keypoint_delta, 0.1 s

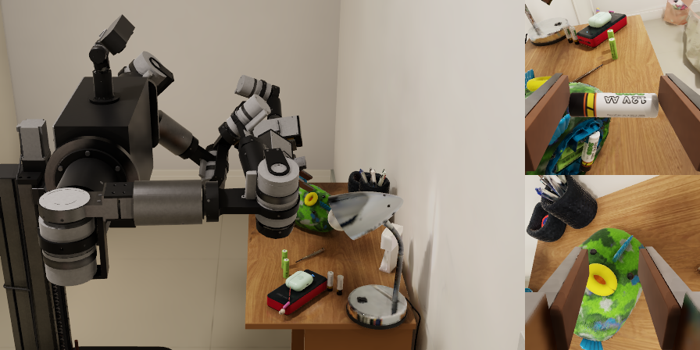R 114 899 1827, 65 63 42, 6 51 -86, 26. L 42 924 1981, 4 36 -93, -99 16 2, 49. Camera 1083, 0 43 90, 100 0 0

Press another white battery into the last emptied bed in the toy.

R502507522512511473496508482 L496517513515521509486479492
